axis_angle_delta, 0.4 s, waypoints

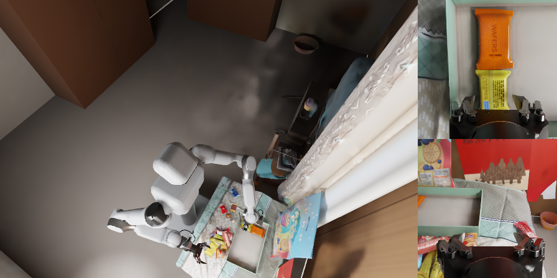R 302 -214 163, 81 10 -57, 13 -99 1, 88. L 438 118 25, 0 -1 -100, 9 -100 1, 68. Camera 367 -347 1858, -25 47 -84, 88 47 0

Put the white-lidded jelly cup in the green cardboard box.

left position: -0.5 -0.1 4.5; rotation: -0.01 0.20 -0.98 0.5; gripper: 7.0
